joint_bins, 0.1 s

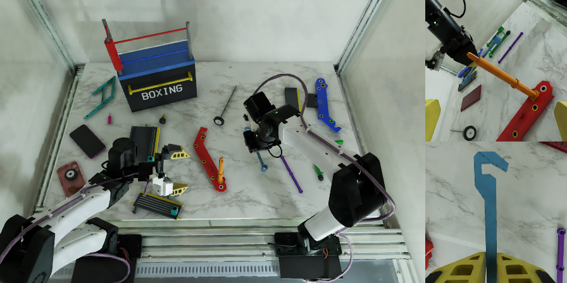R joints 30 88 68 -55 2 12, 288 -155 124, 25 9 -96, 28 -96 -2, 7. L joints -23 59 19 16 58 71, 178 66 171, 9 -97 -21, -66 10 -74, 92. Camera -170 -5 946, 50 -1 -87, -1 -100 1

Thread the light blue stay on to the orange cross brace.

137 138 148 117 129 133 0 128 130 129 127 127 129 253
